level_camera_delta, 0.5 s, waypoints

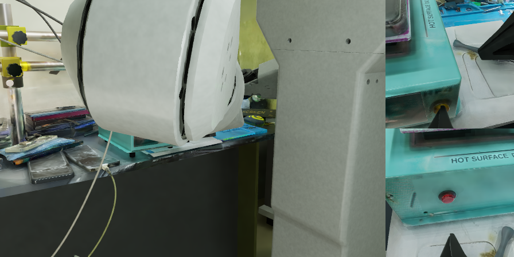R -17 226 930, -79 46 -41, -45 2 89, 0. L -33 221 833, -36 42 83, 92 0 40, 0. Camera 273, 0 25 97, 100 0 0

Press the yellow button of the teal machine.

R488496493500493505500 L497501504500500500500
